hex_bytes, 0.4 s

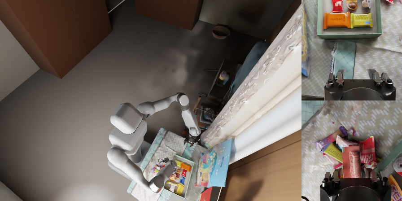R 129 1827 273, -18 98 -7, 94 20 28, 56. L 388 1728 528, -10 98 -17, -92 -2 40, 56. Camera 1858, 0 84 54, 100 0 0

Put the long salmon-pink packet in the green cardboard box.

8037F383280580880B5D48008008008008008005B2
